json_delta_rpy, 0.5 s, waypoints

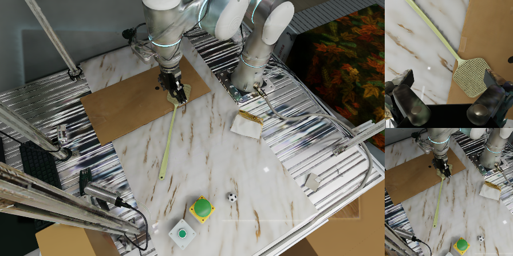R 418 12 144, 0 0 -100, 24 -97 0, 94. Camera 613 514 895, -24 -40 -89, -88 47 2

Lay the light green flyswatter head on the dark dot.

{"arm": {"position": {"x": 25.6, "y": 23.5, "z": -69.7}, "rotation": {"roll": -0.4, "pitch": -0.4, "yaw": 29.5}}}
